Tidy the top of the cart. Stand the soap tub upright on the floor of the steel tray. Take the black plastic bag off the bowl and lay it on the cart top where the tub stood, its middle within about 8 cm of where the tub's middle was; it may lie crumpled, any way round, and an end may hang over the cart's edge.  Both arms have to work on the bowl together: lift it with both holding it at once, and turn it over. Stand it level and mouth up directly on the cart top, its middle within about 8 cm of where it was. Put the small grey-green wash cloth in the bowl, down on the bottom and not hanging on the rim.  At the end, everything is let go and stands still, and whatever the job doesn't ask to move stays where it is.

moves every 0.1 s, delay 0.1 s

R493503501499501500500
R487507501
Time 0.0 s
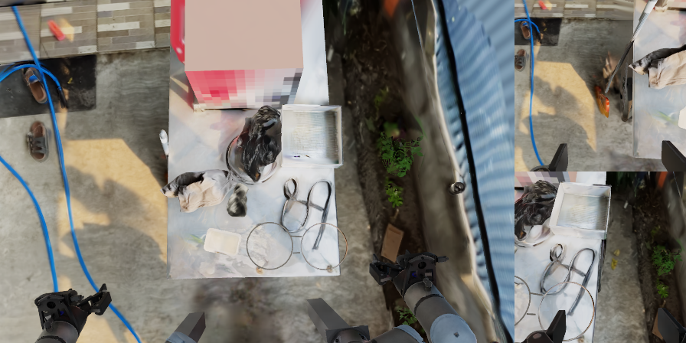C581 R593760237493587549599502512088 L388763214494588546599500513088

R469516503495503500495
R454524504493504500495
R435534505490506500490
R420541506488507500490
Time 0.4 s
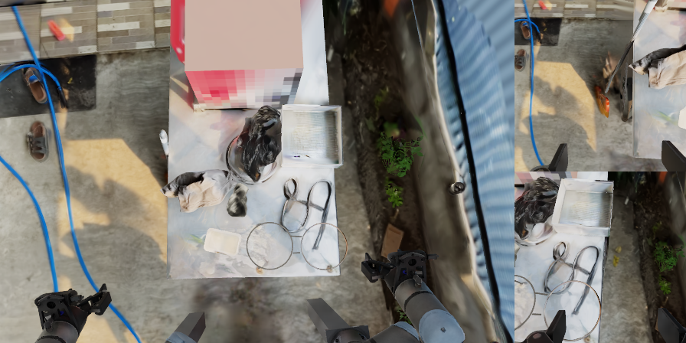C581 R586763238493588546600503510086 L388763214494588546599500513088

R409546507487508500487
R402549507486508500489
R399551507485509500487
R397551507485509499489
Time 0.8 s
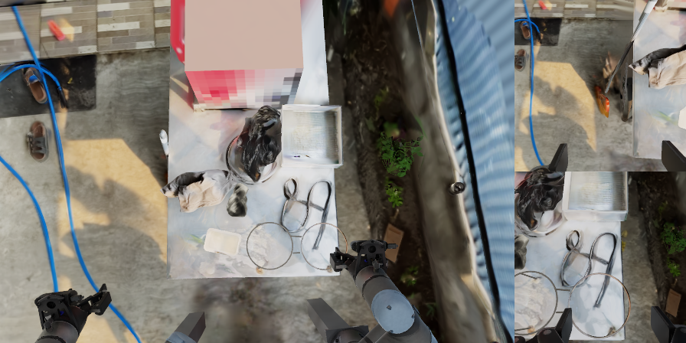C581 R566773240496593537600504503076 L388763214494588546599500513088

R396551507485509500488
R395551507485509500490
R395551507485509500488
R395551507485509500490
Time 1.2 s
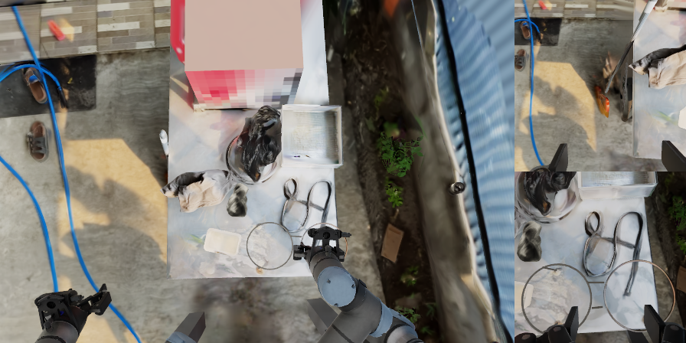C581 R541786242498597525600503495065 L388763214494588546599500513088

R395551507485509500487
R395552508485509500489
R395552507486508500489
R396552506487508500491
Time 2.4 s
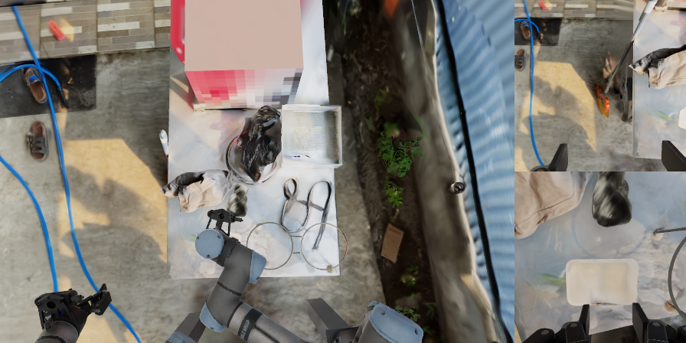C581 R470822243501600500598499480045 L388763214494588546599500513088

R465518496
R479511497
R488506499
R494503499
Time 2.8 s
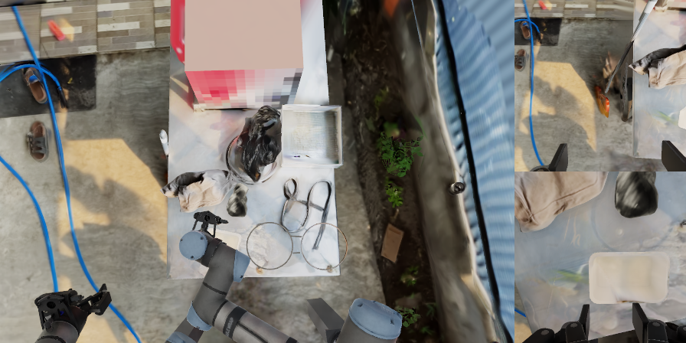C581 R460827241501600500598499480045 L388763214494588546599500513088

R496501500
R497500500
hold
hold
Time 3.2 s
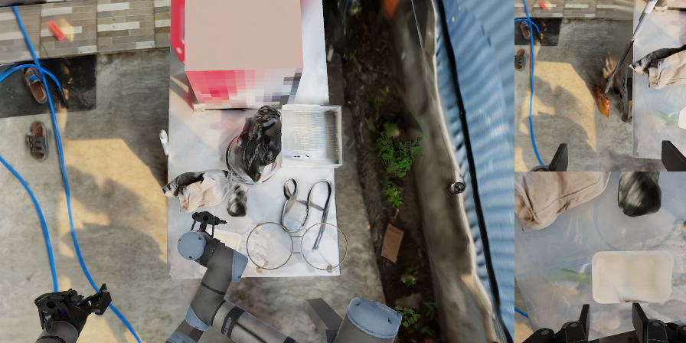C581 R459828241501600500598499480045 L388763214494588546599500513088

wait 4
R499509501
R497518503
R494540506
R491559508
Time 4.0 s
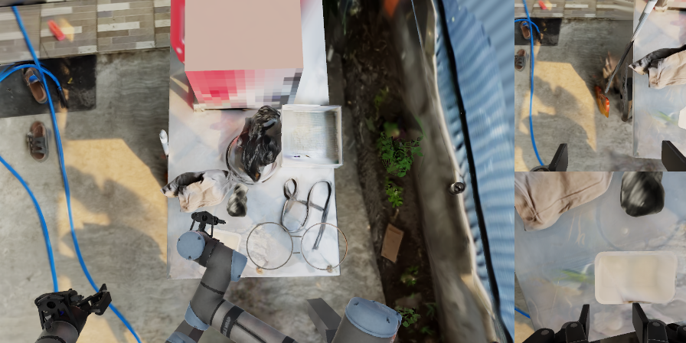C581 R458829242500600500598500480045 L388763214494588546599500513088

R491570509500499500500
R492576508
R495569506
R498561504
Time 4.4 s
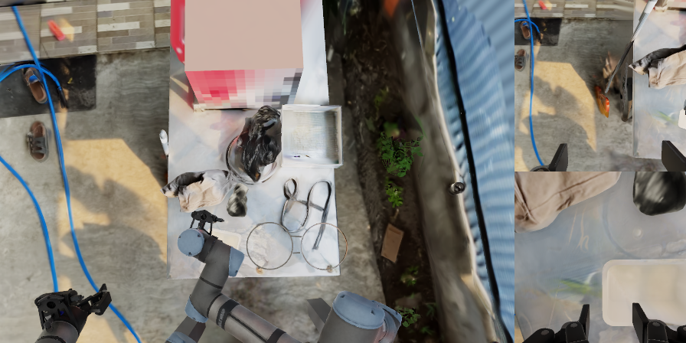C581 R455844243500600500598500481045 L388763214494588546599500513088

R500546502500500500460
R501534501500500500460
R502521501500500500460
R502513500
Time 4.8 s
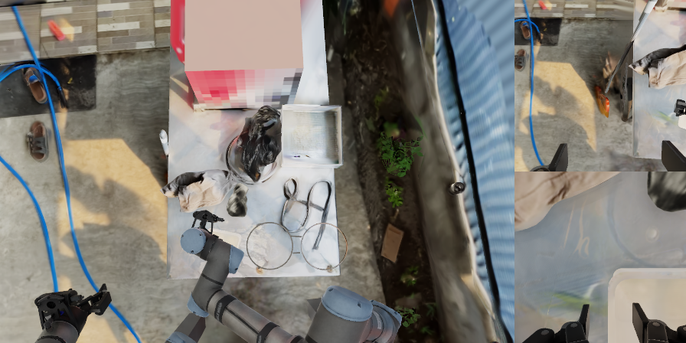C581 R455856244500600500598500481040 L388763214494588546599500513088

R502507500500500500466
R502504500500500500482
R502503500500500500495
R502502500500500499495
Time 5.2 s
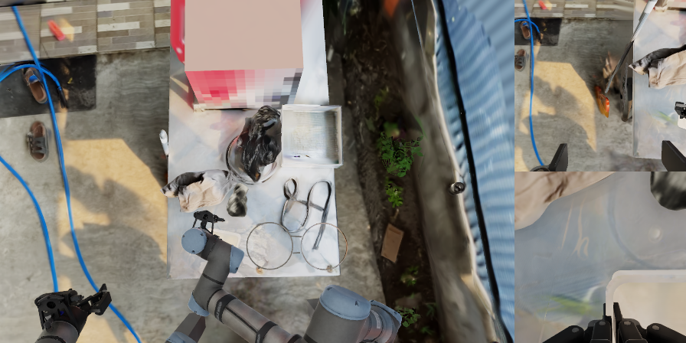C581 R455858244500600500598500481005 L388763214494588546599500513088

R502502500500500499495
R502502500
R502502500
R502502500
R502501500
R502501500
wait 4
R501496500
R501491500
R501473500
R501456500
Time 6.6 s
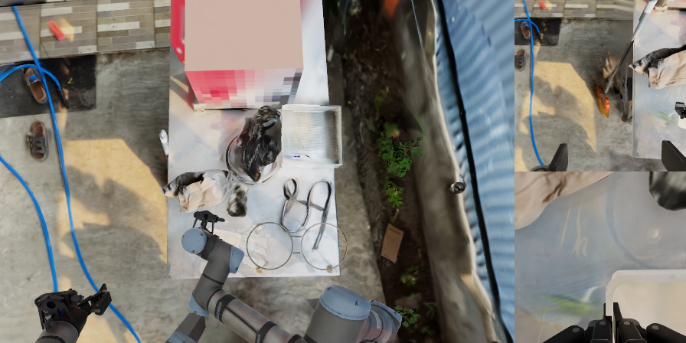C581 R455858244500600500598500481005 L388763214494588546599500513088

R499432501
R499414501
R503404504 L501501501
R506400508 L502501501
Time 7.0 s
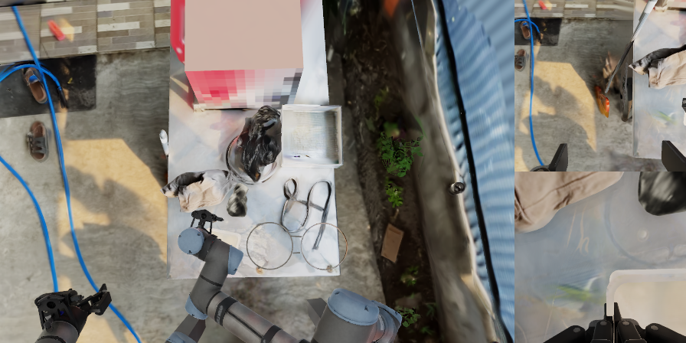C581 R455845244501600500598499481003 L388763214494588546599500513088

R519409522 L511506507500498497500
R530420534 L520511513500496494500
R545440553500498501497 L536520523500494489495
R558457567500497501497 L549528532501491485495
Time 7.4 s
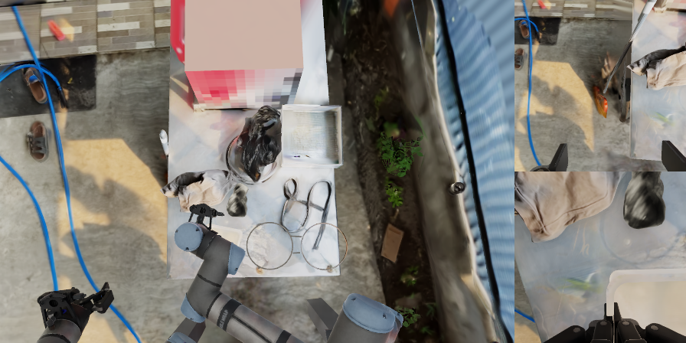C581 R458824249501600500598499481003 L390764216495589546599498514088

R567474578500495501497 L563535540501489481491
R574486585500494500497 L572541546501487479491
R578494590500493500497 L579544550501487477492
R580500592500492500497 L582545552501486476493
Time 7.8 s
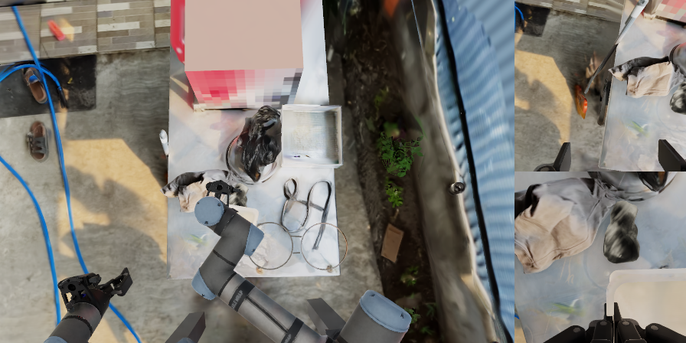C581 R473816266500600500599500484003 L403771225504588547596484523081

R581503593500492500497 L584546553501486475493
R581504594500492500497 L585546553501486475493
R581506593500492500497 L586547552501486475492
R581507593500492500497 L586547552501486475493
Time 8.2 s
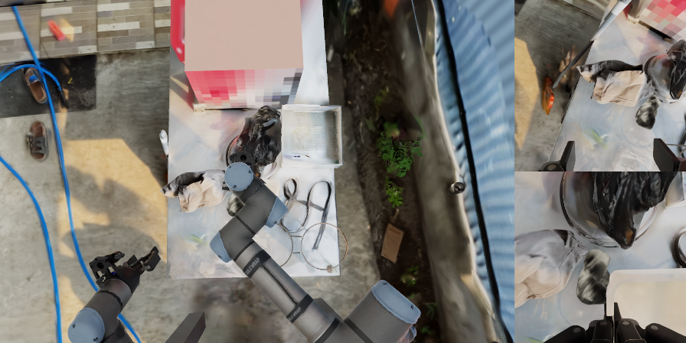C581 R492817289500600500600500491003 L423782238516585549587465533074

R579512590500494500497 L586547552501486475492
R577515588500495500497 L586547552501486475493
R575520586 L586546552501486475492
R574523584 L586546552501486475493
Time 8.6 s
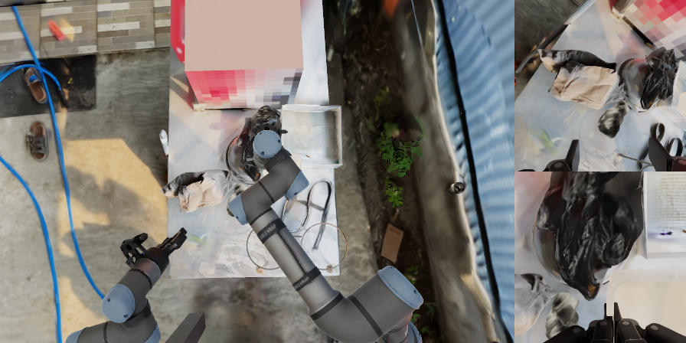C581 R511820311500600500600500496003 L443793251527580553574447542067

R571527582 L586547552501486475492
R570529579 L585547552501486475493
R561538569 L581549551500487477493
R553546560 L577551550500488479494
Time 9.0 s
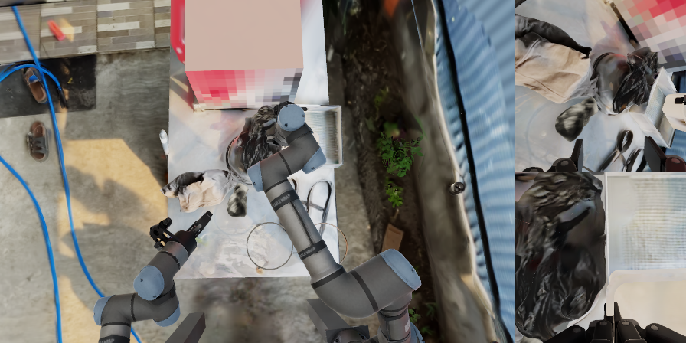C581 R528826331500600500600500498003 L463804265536573558556433549059

R540559545 L568554549500490483500
R529568533 L559558548500493487500
R520568522 L550562547500495491500
R513565515 L543565546500497495500
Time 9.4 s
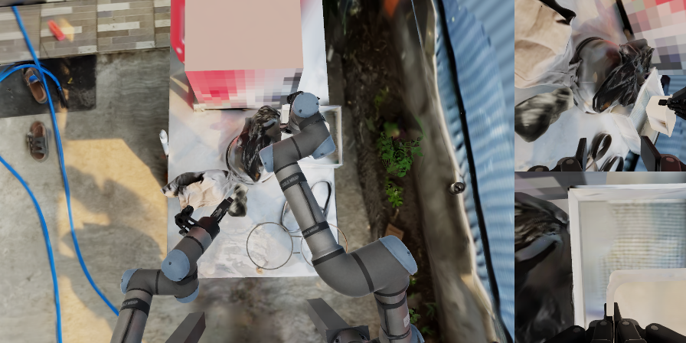C581 R538839343500600500600500498003 L480817277541567561541426554055

R509554508 L536562543500498497500
R505543505 L530559539
R503530502500500500529 L523548531
R502521501500500500529 L518538524
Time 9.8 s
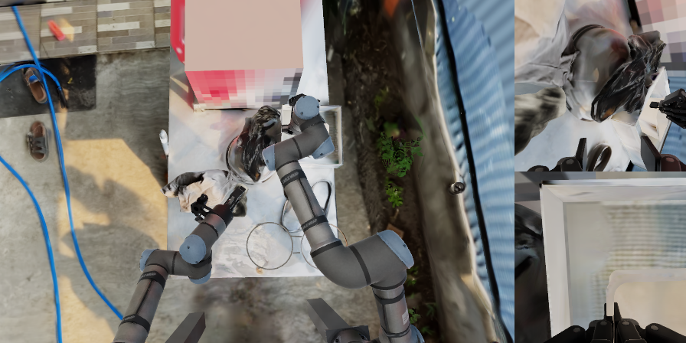C581 R540853346500600500600500498003 L489832287542566562537425555055

R501513500500500500529 L512525516
R501507500500500500529 L507515510
R501504500500500500519 L504508505
R501502500 L502504503
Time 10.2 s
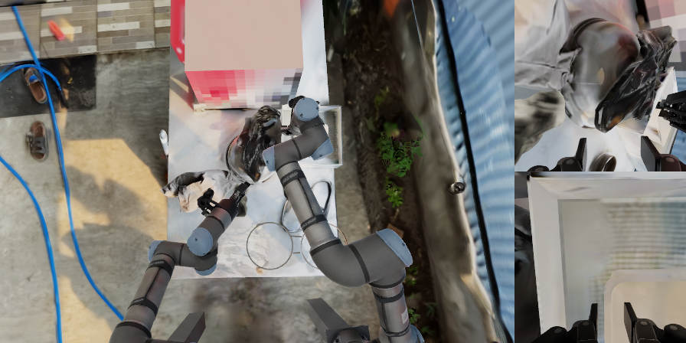C581 R541857346500600500600500498030 L492839292543566562537425555055

L501502501
hold
hold
hold
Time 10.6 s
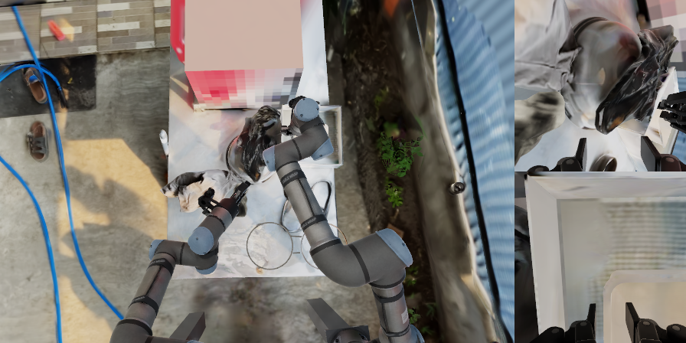C581 R541857346500600500600500498032 L492840292543566562537425555055

hold
R500494500 L503503503
R500489500 L506507506
R500474499 L511515513
R500459499 L516522519
R506446493 L518526523
R512438486 L519528525
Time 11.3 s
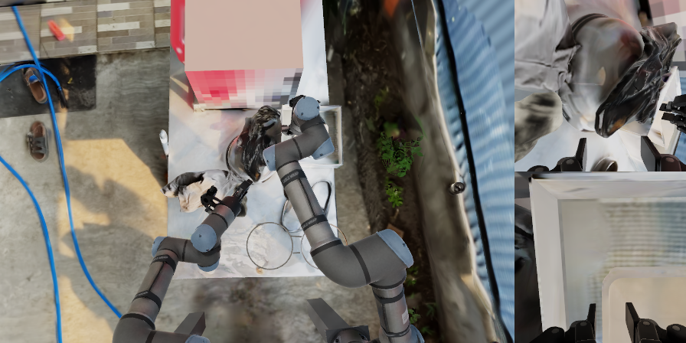C581 R541853346500600499600500498032 L495843295543566562537425555055

R524436473 L518527524
R534437462 L517526523
R541441454 L514521519500500500460
R544444450 L511517515500500500460
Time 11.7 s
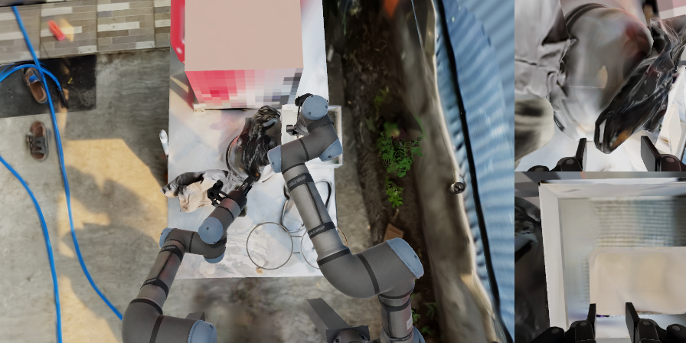C581 R546839340500600500600500498032 L499849301543566562537425555055

R539454457 L507511510500500500460
R532463464 L504507506
R521475476 L502504503500500500460
R513484485 L501502502500500500466
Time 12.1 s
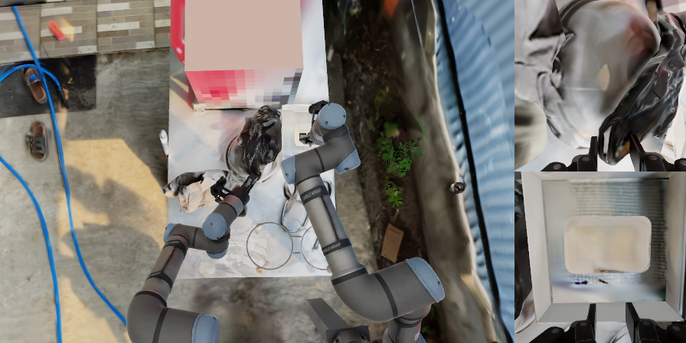C581 R556828330500600500600500498032 L501852304543566562537425554034

R507490492 L500501501500500500466
R503494496 L500500500500500500466
R501496499
R500496500
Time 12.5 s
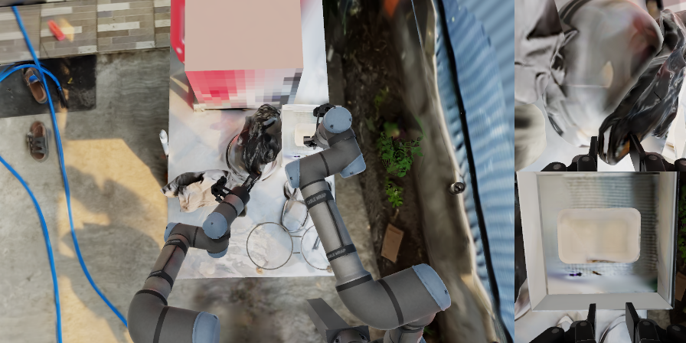C581 R558826327500600500600500498032 L501853304543566562537425554034

R500497500
R500498500
hold
hold
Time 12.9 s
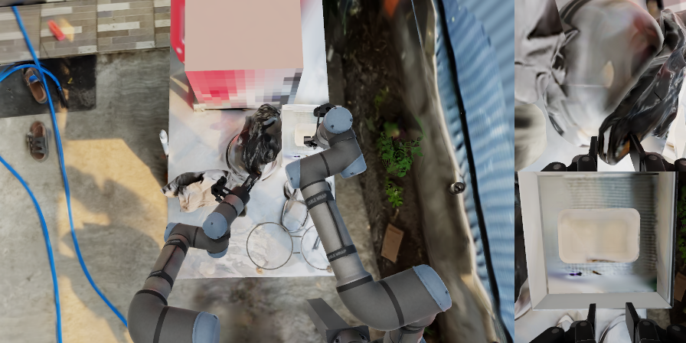C581 R558825327500600500600500498032 L501853304543566562537425555034

hold
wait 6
L500496501
L500492501
L500482502
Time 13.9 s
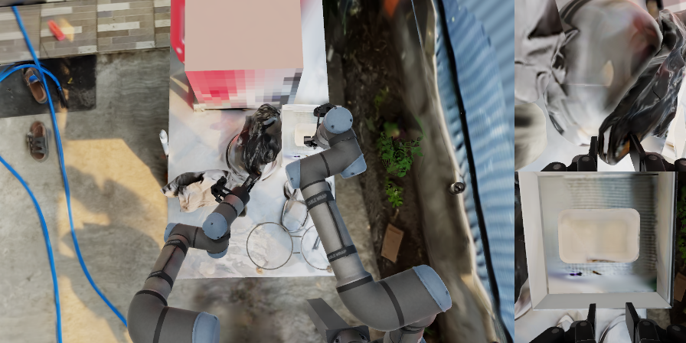C581 R558825327500600500600500498032 L501852304543566562537425555034

L500472503
L499456506
L499443508
L498428512
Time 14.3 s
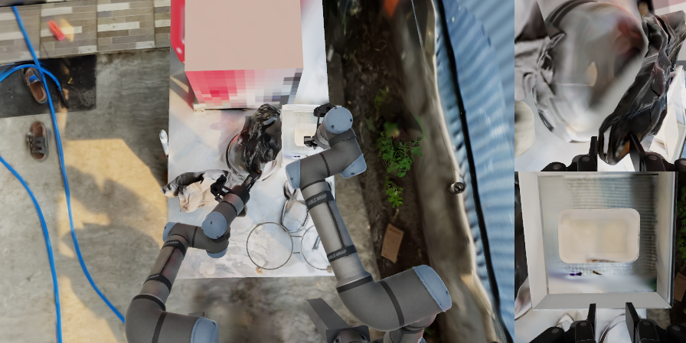C581 R558825327500600500600500498032 L501846305543566562537425555034

L498418515
L497408519
L497402522
L496397521
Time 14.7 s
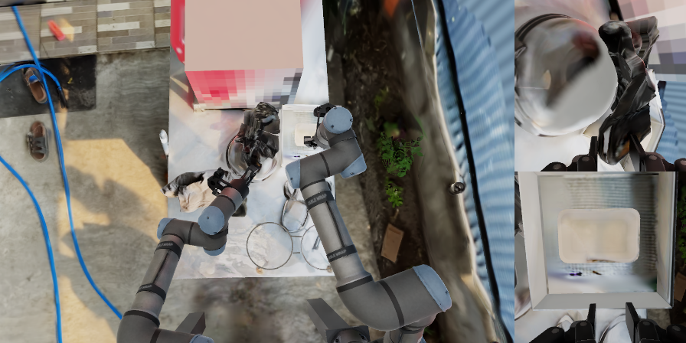C581 R558825327500600500600500498032 L501828308543566562537425555034

L495395518
L492394508
L490394499500501500490
L483403481500506500490
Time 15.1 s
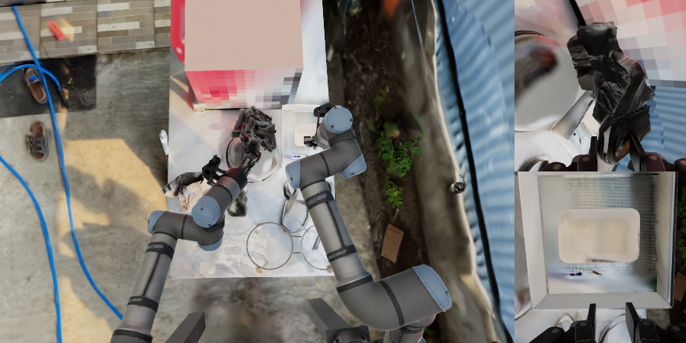C581 R558825327500600500600500498032 L500803313543566562537425555034

L477412466501511500490
L469431449501520500490
L462448436501528499490
L455469423501538499490
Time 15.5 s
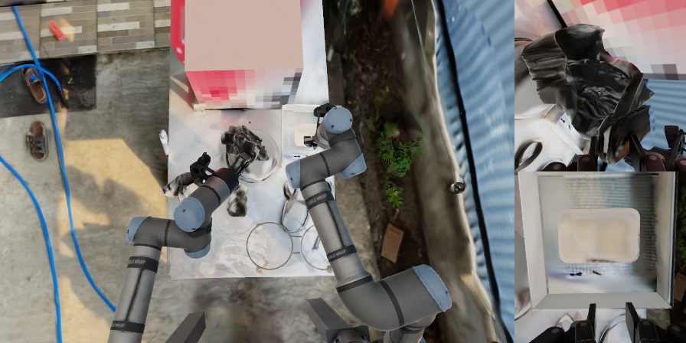C581 R558825327500600500600500498032 L495781306548566558541425551034

L450484414501546498490
L446494408501551497490
L444499405501554496490
L444501405501554495490
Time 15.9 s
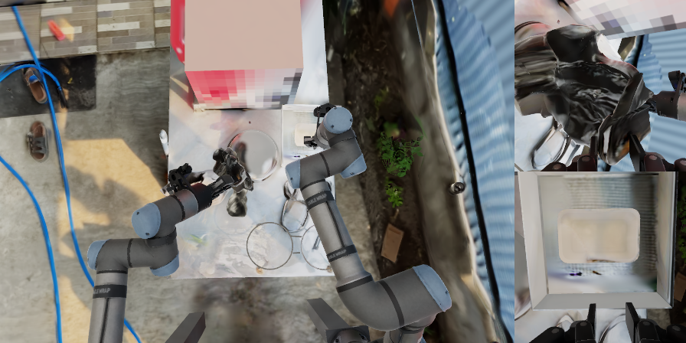C581 R558825327500600500600500498032 L483776287565566538557425534034

L455500423501543496490
L452500418501546495490
L449500412501549495490
L445502407501553495490
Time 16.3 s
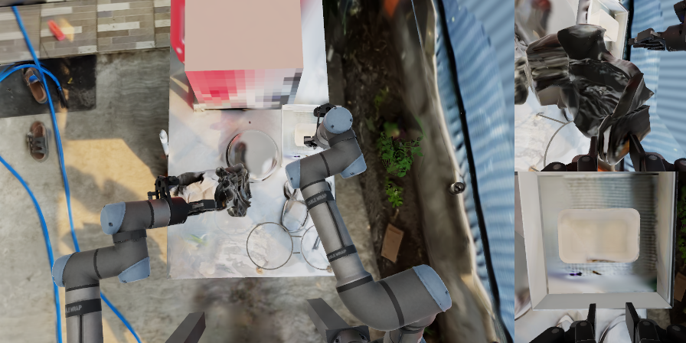C581 R558825327500600500600500498032 L472777268575565512564424511034

L446510409500551496490
L448518413500550496490
R498500499 L457532428500541496490
R497500498501499500500 L466544444499532496490
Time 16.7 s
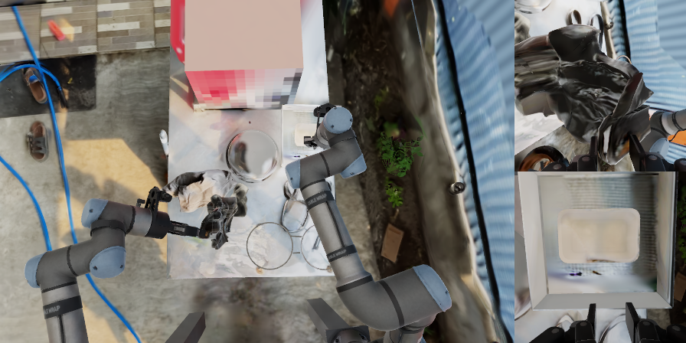C581 R558825327500600500600500498032 L460780248575564481562423485034

R488502492503497501500 L475559464499521497490
R479502487506494501500 L481572479499513498490
R465504478511490502500 L480577490499507499490
R453506470514487503500 L478580497500504499490
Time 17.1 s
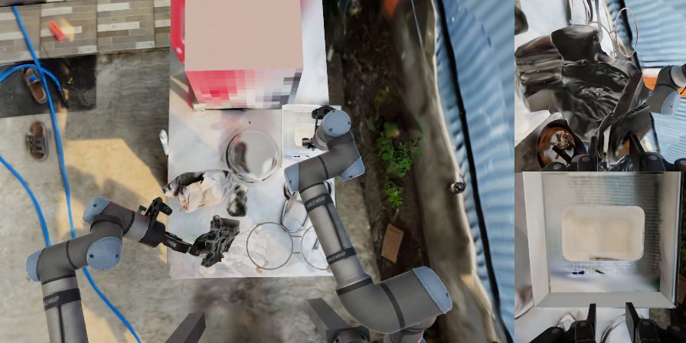C581 R556826325499600502600501500032 L453793237571562465556421473034

R442508463517484504500 L472578501
R435509458519482504500 L467576503
R431510455521480505500 L465575504
R429510454522480505500 L464574504
